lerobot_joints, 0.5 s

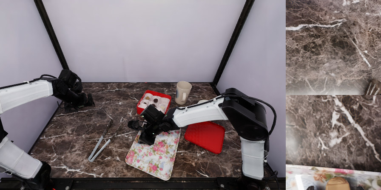R joints 62 115 70 -14 -7 -12, 222 16 22, 15 50 -85, 96 -29 0, 44. L joints -9 86 64 -42 7 -22, 347 322 123, 39 -19 -90, 13 -96 26, 95. Camera -171 11 658, 76 0 -65, 0 -100 0
{"right_j1.pos": 62.4, "right_j2.pos": 114.7, "right_j3.pos": 69.9, "right_j4.pos": -14.0, "right_j5.pos": -7.2, "right_j6.pos": -11.8, "right_grip.pos": 47, "left_j1.pos": -9.1, "left_j2.pos": 86.4, "left_j3.pos": 63.9, "left_j4.pos": -42.3, "left_j5.pos": 6.9, "left_j6.pos": -21.7, "left_grip.pos": 100}

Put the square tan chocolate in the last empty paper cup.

{"right_j1.pos": 62.4, "right_j2.pos": 115.0, "right_j3.pos": 70.4, "right_j4.pos": -14.4, "right_j5.pos": -6.5, "right_j6.pos": -11.0, "right_grip.pos": 16, "left_j1.pos": -9.1, "left_j2.pos": 86.4, "left_j3.pos": 63.9, "left_j4.pos": -42.3, "left_j5.pos": 6.9, "left_j6.pos": -21.7, "left_grip.pos": 100}
